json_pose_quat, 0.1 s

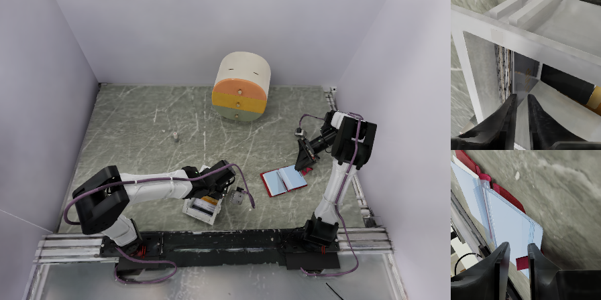R 291 -312 21, -25 76 -61, 18 -58 -80, 19. L 217 41 65, 43 -28 -86, -81 30 -51, 8. Camera -175 35 938, 51 -5 -86, -3 -100 4
{"right": {"position": [0.291, -0.312, 0.021], "rotation": [0.438, -0.886, -0.136, 0.073], "gripper": 0.019}, "left": {"position": [0.217, 0.041, 0.065], "rotation": [0.105, -0.538, 0.800, -0.245], "gripper": 0.008}}

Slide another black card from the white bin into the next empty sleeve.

{"left": {"position": [0.218, 0.039, 0.070], "rotation": [0.107, -0.537, 0.798, -0.251]}}
